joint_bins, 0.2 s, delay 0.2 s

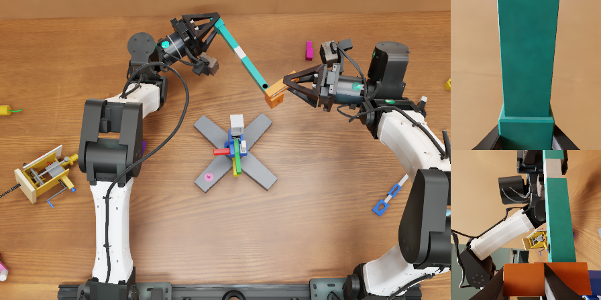R joints -3 102 63 6 -77 50, 407 -104 232, 24 96 -12, 13 -16 -98, 23. L joints -7 144 94 64 52 81, 589 45 194, 50 -85 16, 10 -13 -99, 30. Camera 21 36 913, 34 -1 -94, -2 -100 0

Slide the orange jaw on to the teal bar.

129 130 130 130 129 131 0 128 128 128 129 128 128 0
